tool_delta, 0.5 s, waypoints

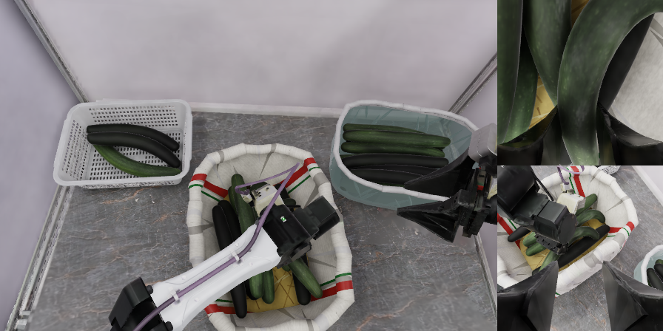R 246 473 210, -85 32 42, 44 2 90, 45. L 92 763 211, 0 94 35, 87 -17 46, 31. Camera 888, 1 87 49, 100 -1 0

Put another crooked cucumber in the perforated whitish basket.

R500500500500500500499 L534507417488502497485
